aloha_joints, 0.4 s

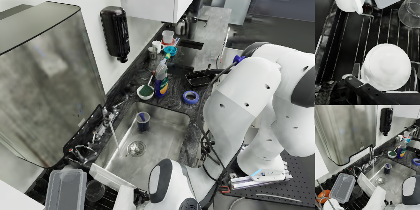R joints 12 21 24 -119 -71 149 -84, 565 359 152, 59 -4 -81, -6 -100 1, 88. Camera 422 471 867, 9 -68 -73, -99 -14 0
[0.214, 0.363, 0.427, -2.079, -1.237, 2.597, -1.474, 1.00]

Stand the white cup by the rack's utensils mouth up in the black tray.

[0.246, 0.375, 0.395, -2.055, -1.248, 2.592, -1.443, 0.54]
